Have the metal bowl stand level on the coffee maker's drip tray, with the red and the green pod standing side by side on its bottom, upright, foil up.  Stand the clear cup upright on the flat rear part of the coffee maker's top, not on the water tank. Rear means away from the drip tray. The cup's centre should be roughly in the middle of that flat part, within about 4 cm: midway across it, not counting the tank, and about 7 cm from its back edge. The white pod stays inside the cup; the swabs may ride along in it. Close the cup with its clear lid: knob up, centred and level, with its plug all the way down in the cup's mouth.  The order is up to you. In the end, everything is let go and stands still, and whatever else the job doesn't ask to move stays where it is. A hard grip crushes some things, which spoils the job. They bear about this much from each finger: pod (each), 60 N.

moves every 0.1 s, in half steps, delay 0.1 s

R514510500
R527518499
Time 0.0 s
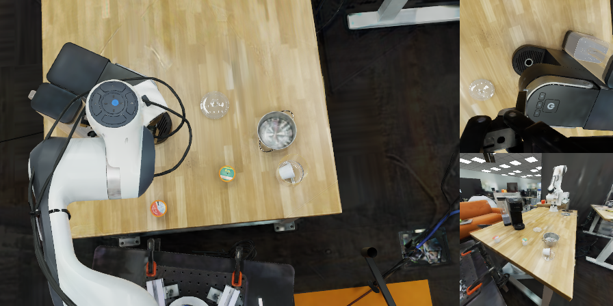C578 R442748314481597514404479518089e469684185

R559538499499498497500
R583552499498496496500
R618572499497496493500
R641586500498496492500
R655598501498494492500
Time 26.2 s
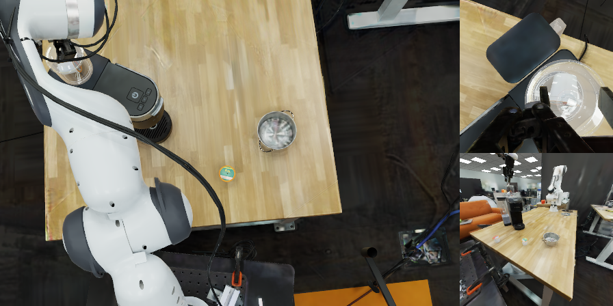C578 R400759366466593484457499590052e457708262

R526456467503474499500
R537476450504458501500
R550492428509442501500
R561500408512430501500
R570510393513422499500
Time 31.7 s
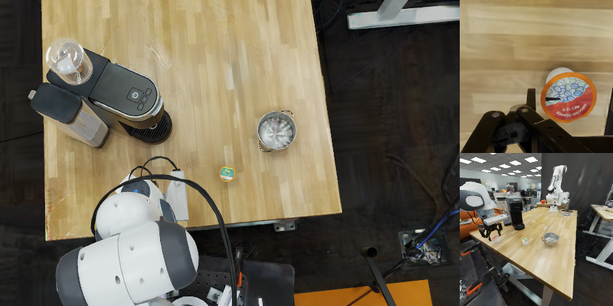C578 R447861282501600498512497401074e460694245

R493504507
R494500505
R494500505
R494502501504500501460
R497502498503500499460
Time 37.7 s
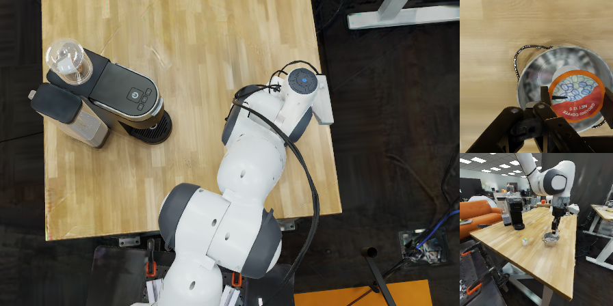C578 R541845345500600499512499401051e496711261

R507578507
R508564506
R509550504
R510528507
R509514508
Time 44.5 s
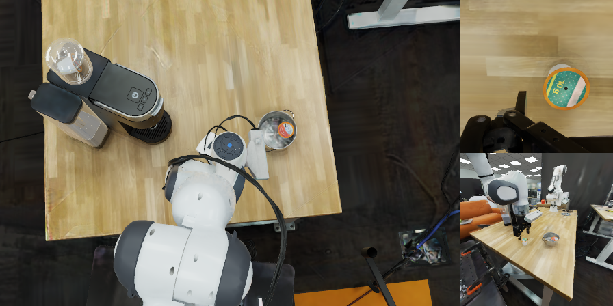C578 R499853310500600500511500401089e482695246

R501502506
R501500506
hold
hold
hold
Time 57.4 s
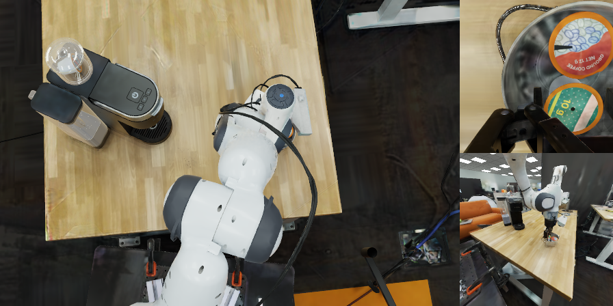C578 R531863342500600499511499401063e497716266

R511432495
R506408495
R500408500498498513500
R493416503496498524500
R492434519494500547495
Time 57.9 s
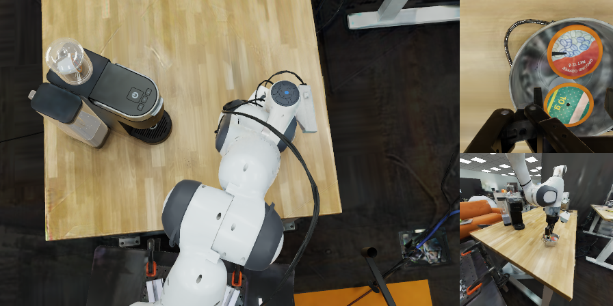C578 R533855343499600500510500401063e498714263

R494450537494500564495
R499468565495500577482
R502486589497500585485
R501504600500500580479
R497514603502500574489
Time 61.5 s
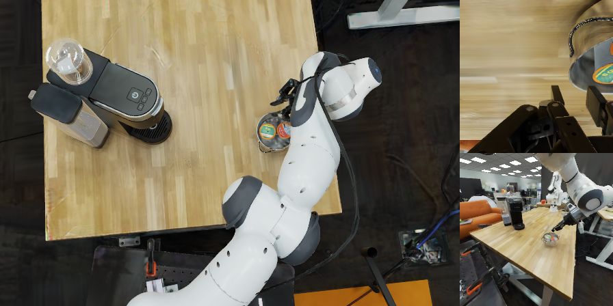C578 R533849358434575494508499400030e521750267

R497570498500500500495
R499568502503500499495
R504548508
R506532512505500496500
R509520516505500496500
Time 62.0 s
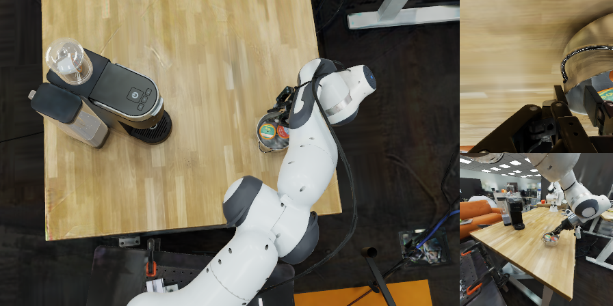C578 R532857355433574492509497400025e522754268

R509516516505500496500
R508516513505500496500
R506518512
R506518509504500498475
R505516506502500497475
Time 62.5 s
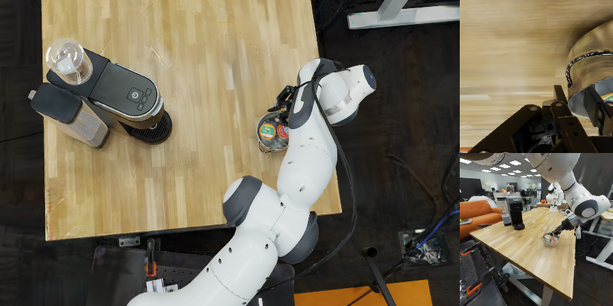C578 R532858356434575494508499400024e521755268

R502510504501500498478
R502502501501500498488
R500500500500500500493
R500500500500500500493
R500484500500500500493
R500470500
R494438498
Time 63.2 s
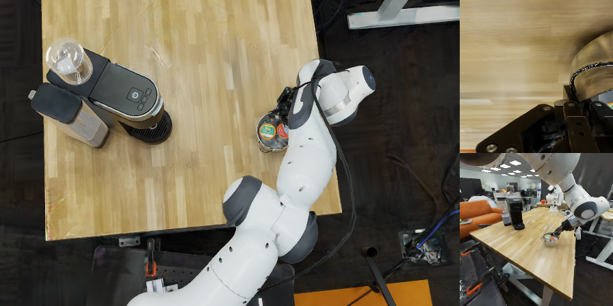C578 R533859357434575494508500400007e521756268

R486408495
R460394487498506499494
R434390476496512502494
R391410461493524503494
R356430449492532504494
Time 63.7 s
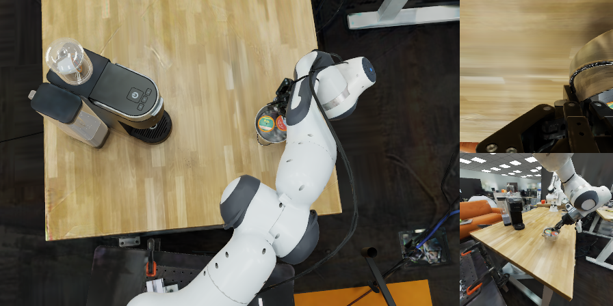C578 R529848361436577498507503400007e520746267

R325450432492536504494
R310462419491540503494
R304468410489540502494
R308470406487542501494
R319474414488540499494
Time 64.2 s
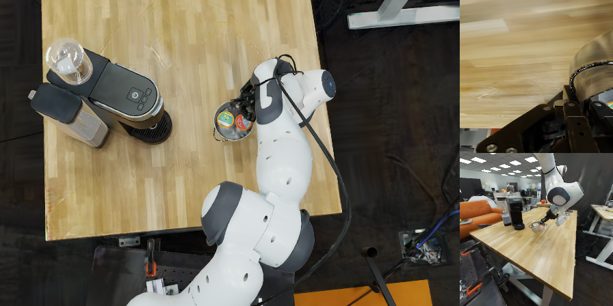C578 R499843361434574512487504401007e512723262

R333480425490538498494
R354492447491528496494
R369502468491520496494
R381512493491514499494
R387520512491510499494
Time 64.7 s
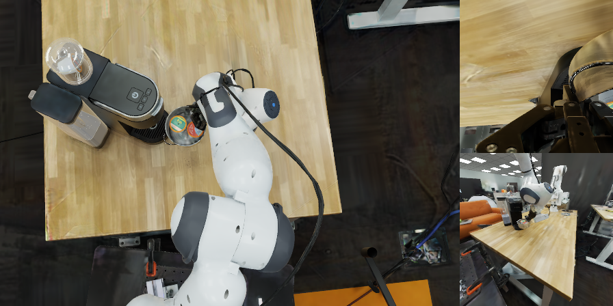C578 R467843357437575520473503404007e501712260

R398524521493508500494
R404528526493508503494
R427524525495508504494
R448518522495510504494
R476510513495510504494
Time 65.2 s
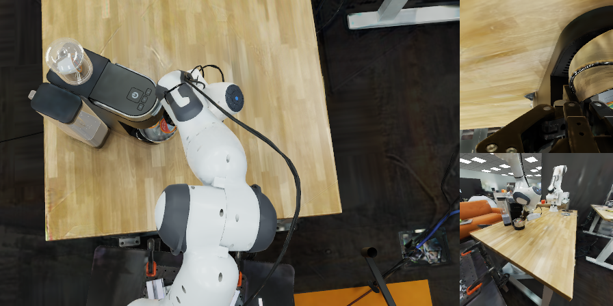C578 R448847361438576519473502404007e494715266

R491502506495510504494
R500498500495508504494
R502496497495508504494
R502496494495508504494
R501496491495508504494
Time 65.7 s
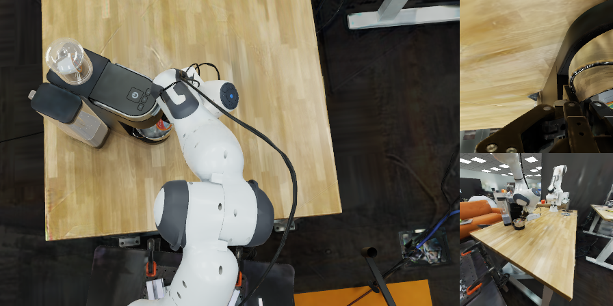C578 R446849364438576520471502404007e493718268

R501496491496506502494
R502496490
R502506490
R502518490
R502524490
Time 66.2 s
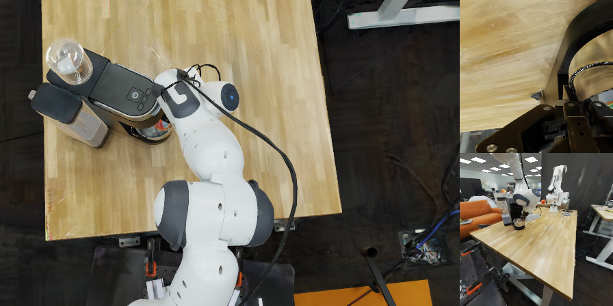C578 R445849363438575521468500405007e493718268

R502530494
R501524496
R501516498
R502508501
R501506503
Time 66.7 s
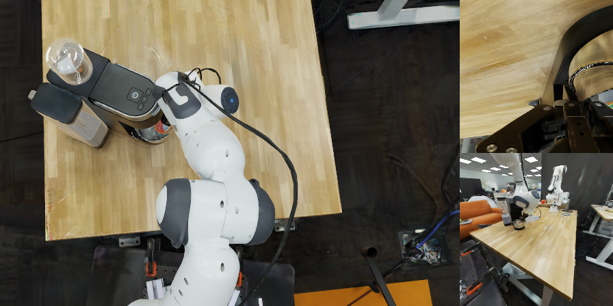C578 R446852362438576520467498406007e494719269

R501506503
R502506504
R502506504
R502506504
R503506502
R503506502
R503504502
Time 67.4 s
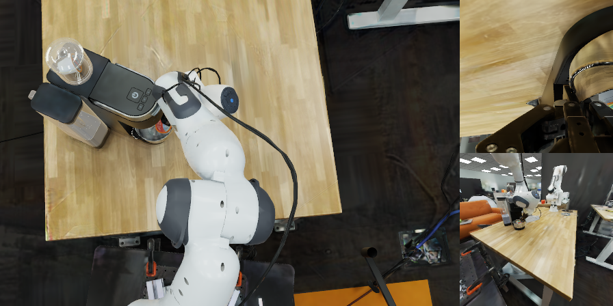C578 R445852362438576520468499405007e494720269

R502504501500500500524
R502502501500500500524
R502502501500500500522
R498498499499500502512
R500480493
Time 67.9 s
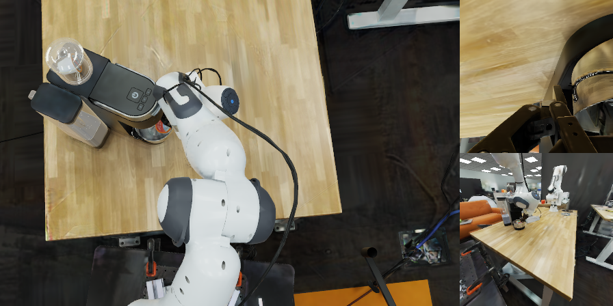C578 R446854363438576521469501405029e494720269

R503464485
R516444480
R529424472
R556418454496498502513
R577418439494498501513
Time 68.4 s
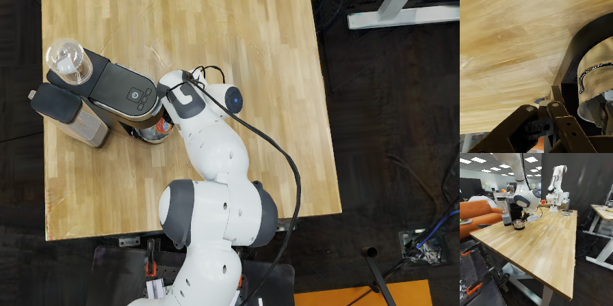C578 R449849364438575523468502405032e496718267

R592428427494498501522
R596440421496496499513
R573458434494496498517
R548472448494496498508
R517482461494494498505
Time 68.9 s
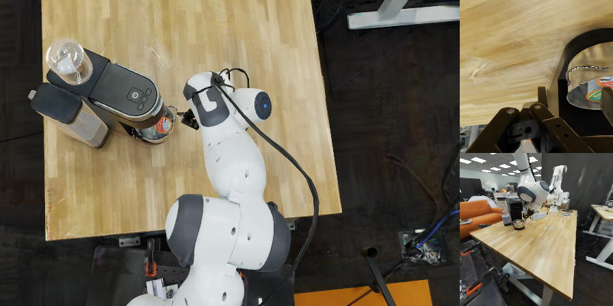C578 R466840358438574524466502406058e500710259

R500488466494494498500
R493490468494494498500
R494488469494494498500
R494488469494494498500
R494488469494494498500
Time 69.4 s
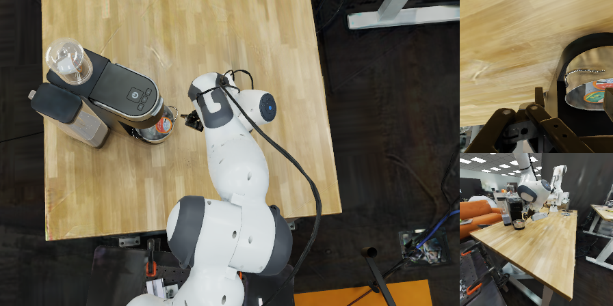C578 R468840357438574524466502406061e500709258

R497488473494496498500
R501490481494498498500
R501494488
R501498496
hold
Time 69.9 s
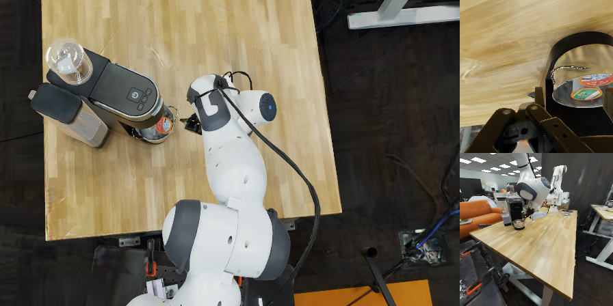C578 R468838354437575521469500405061e499707256

R498504503
R499504504
R499502504
R501502506
R501502506
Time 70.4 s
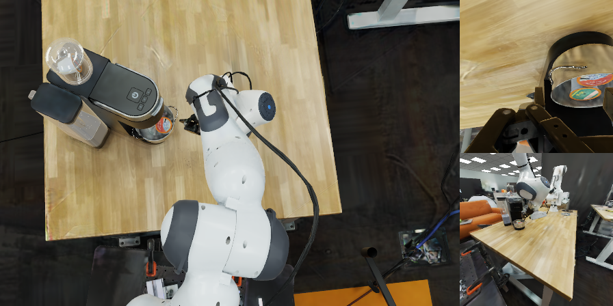C578 R467838353438576520468499405061e498707256

R501502506
R501502506
R499502504
R499502504
R499502504
R499502504
R501502506
R499502504
R499502504
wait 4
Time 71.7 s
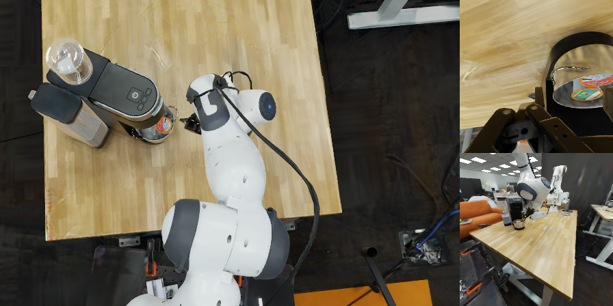C578 R468838354438575520468499405061e499707256

hold
hold
hold
hold
hold
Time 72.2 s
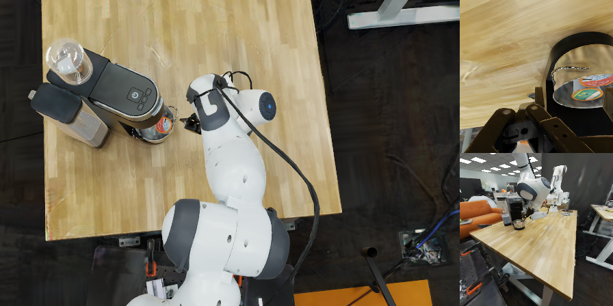C578 R468838354438575520468499405061e499707256

hold
hold
hold
hold
hold
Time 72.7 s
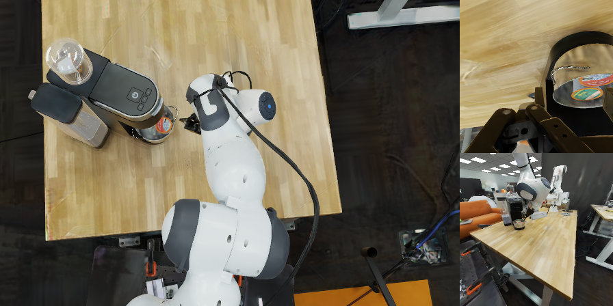C578 R467838354437575520468499405061e499707256

done
